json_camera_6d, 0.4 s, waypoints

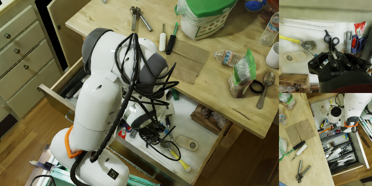R 52 171 1294, -2 52 85, -84 -48 28, 21. Camera 1032, 0 -51 -86
{"arm": {"position": [0.052, 0.171, 1.294], "rotation": [-0.550, 0.708, -0.444, -0.835, -0.475, 0.276], "gripper": 0.021}}

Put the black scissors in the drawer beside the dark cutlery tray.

{"arm": {"position": [0.058, 0.174, 1.296], "rotation": [-0.547, 0.718, -0.430, -0.837, -0.471, 0.278], "gripper": 0.000}}
